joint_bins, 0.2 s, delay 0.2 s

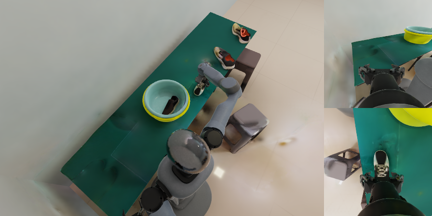R joints -137 -17 73 57 -5 22 -53, 402 -750 60, 3 -27 -96, 99 16 -1, 97. L joints 161 -85 -71 -131 -33 -18 37, 92 334 124, 78 -21 -59, -27 -96 -1, 103. Camera -35 185 1388, 34 -33 -88, -69 -72 0

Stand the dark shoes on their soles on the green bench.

152 137 137 151 126 118 98 241 128 128 128 128 128 128 128 255
